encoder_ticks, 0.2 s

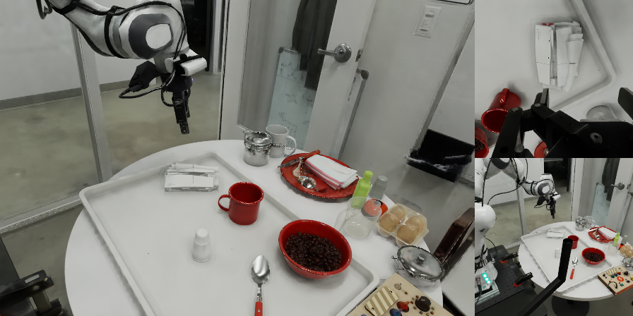R joints 55 51 -34 -91 28 140 52, 660 306 190, 17 -6 -98, 62 78 6, 84. Camera 179 -327 576, 64 57 -52, 70 -71 9
2675,2623,1664,1010,2361,3644,2638,84

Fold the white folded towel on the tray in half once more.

done
